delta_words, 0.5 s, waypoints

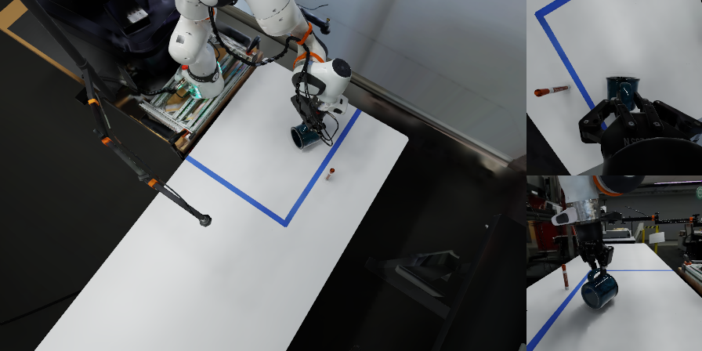R 181 1184 567, -19 98 -10, -46 0 89, 36. Camera 1310, 0 96 29, 100 0 0

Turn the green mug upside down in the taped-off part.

R right 8 down 9 near 3 tipnear 17 cw 1 tipleft 34 close 1
